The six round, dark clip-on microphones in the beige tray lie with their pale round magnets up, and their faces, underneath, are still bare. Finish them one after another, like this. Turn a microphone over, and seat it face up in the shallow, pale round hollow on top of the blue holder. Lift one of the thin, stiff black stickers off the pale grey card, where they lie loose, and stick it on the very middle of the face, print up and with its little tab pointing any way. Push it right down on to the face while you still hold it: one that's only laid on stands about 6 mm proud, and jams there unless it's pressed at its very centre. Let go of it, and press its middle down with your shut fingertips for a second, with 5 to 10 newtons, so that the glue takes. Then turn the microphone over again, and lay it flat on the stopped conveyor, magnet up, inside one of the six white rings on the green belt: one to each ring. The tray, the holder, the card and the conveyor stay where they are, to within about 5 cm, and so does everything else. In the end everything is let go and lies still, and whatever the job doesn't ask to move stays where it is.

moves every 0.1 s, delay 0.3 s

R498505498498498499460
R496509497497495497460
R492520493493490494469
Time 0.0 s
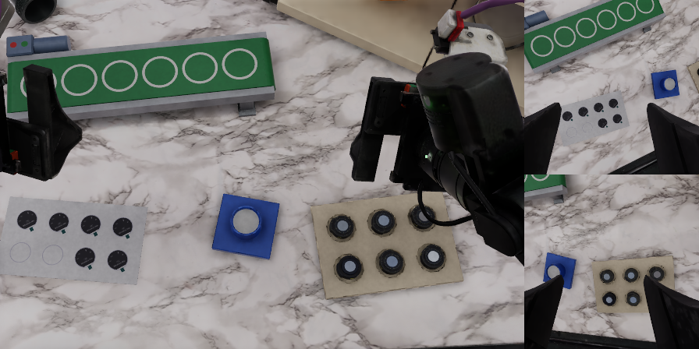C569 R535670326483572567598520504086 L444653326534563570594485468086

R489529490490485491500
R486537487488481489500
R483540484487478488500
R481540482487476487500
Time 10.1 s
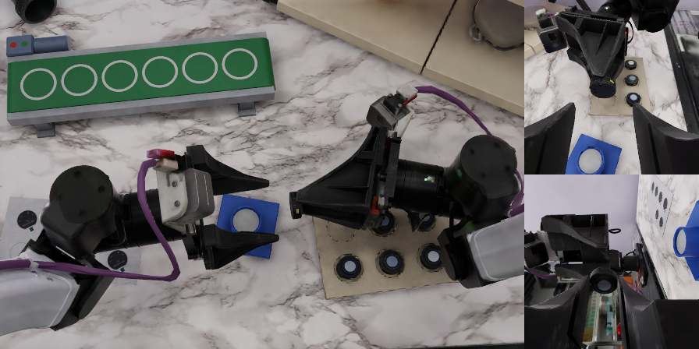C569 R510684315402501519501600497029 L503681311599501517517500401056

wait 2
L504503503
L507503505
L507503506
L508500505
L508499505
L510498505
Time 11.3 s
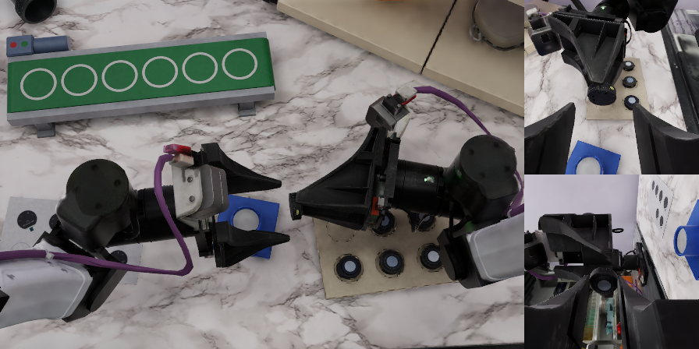C569 R510684315402501518501600497029 L507682311599501514514498401056

L504499505501497500500
L502500506501496500500
L501501506501496500500
L501500505501497500500
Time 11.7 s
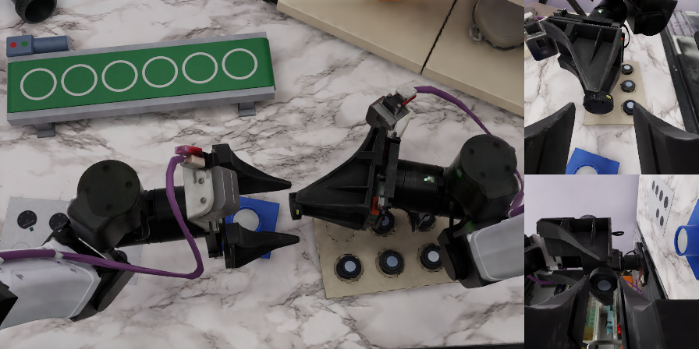C569 R510684315402501518501600497029 L509682311599501513513499401056

L500500505501497500500
L500498505501497500500
L500498504
L500499503
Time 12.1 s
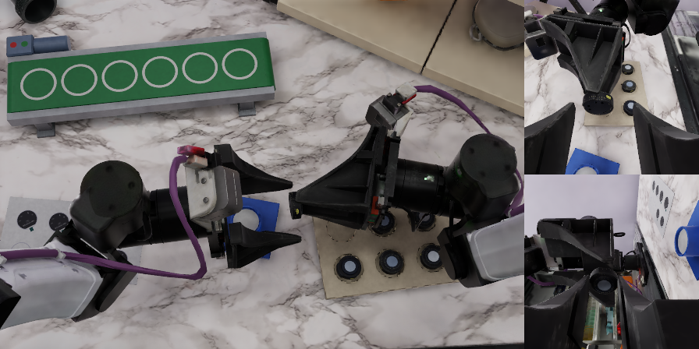C569 R510683315402501518501600497029 L509682311599501514514498401056

L500499502
hold
hold
hold
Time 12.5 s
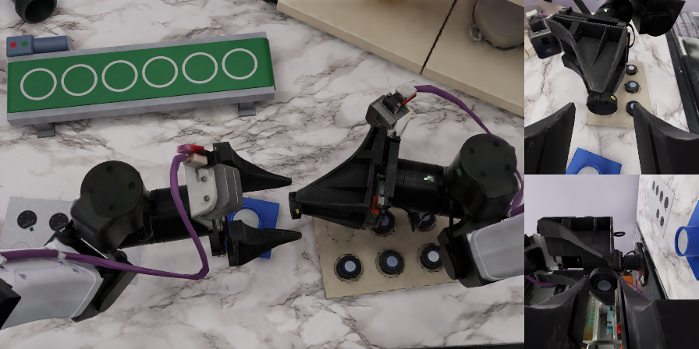C569 R510683315402501518501600497029 L509682312599501516516498401056

hold
L500499499501501500460
L500499499501500500460
L500500499500500500460
L500500499500501500471
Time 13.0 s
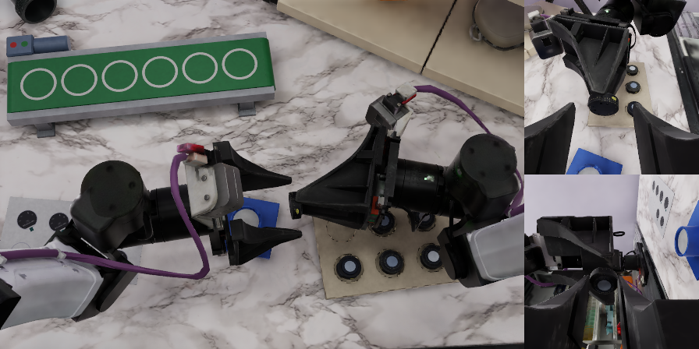C569 R510683315402501518501600497029 L509682312599501517517499401051

L500500499500501500471
L500499499500501500471
hold
hold
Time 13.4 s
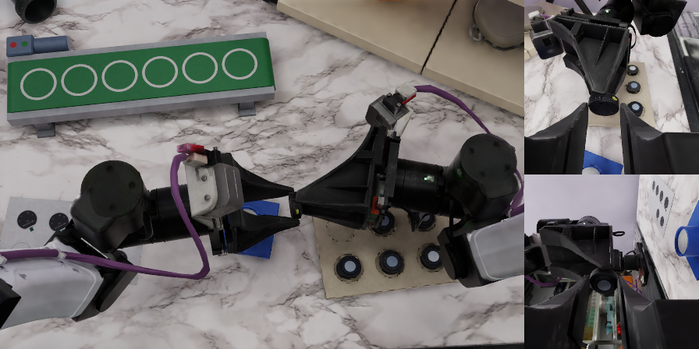C569 R510683315402501518501600497029 L509682312599501517517499401029

hold
hold
R500500500500500500515
R500500500500500500515
R500501500500500500513
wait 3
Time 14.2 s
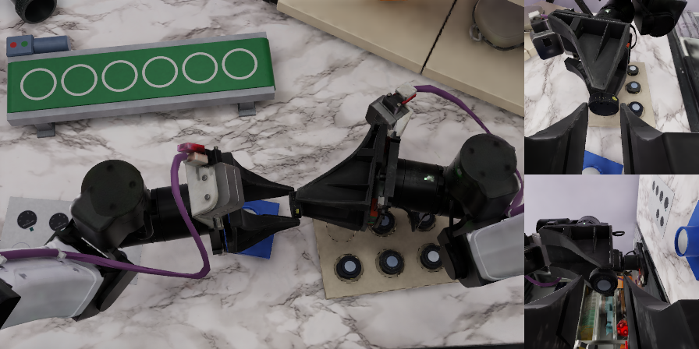C569 R510683315402501518501600497043 L509682313599501517517499401029

hold
R505500500
R510500501
R523501499501499497500 L494501500500499501490
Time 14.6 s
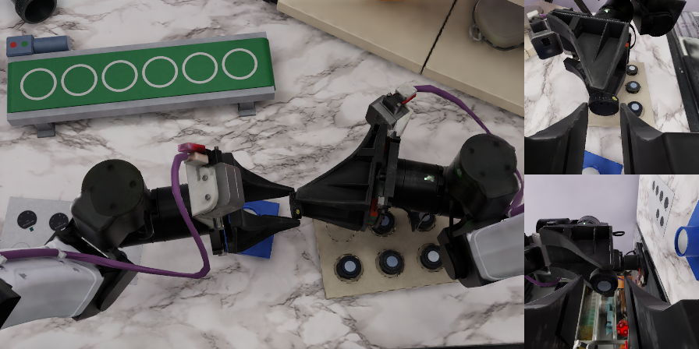C569 R510683315402501518501600497043 L509682312599501516516499401029

R535502498503499493500 L489502500499499503490
R544503493504498486500 L488505500496496510490
R546507484505496479500 L486509501492494517490
R540513475503494475500 L487514501488492523490
R538520472501493472500 L488519504486490526490
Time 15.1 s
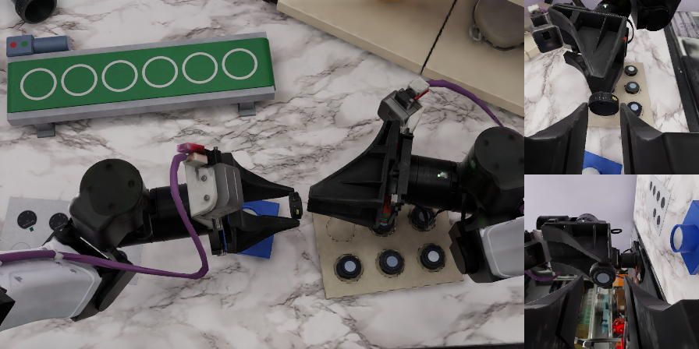C569 R515682316402503519504600502043 L509681312599502516516500401029

R538525468499493468500 L488527505483488530490
R541523463499493466500 L486536503481488532490
R541519461502493463500 L485538502481488533490
R540517457503492461500 L483535501482488533490
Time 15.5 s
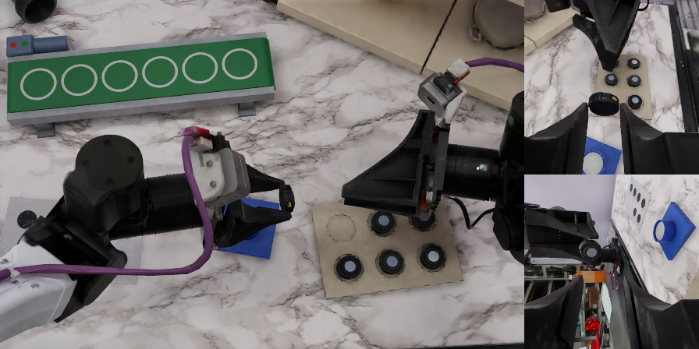C569 R524680316403517518519597514043 L507677313597516520521498402029

R538517455503491460500 L482532500483488533490
R535518456501492462500 L481531500483488532490
R531520459499493465500 L480535501483488533490
R529521465499495467500 L479538500483488534490
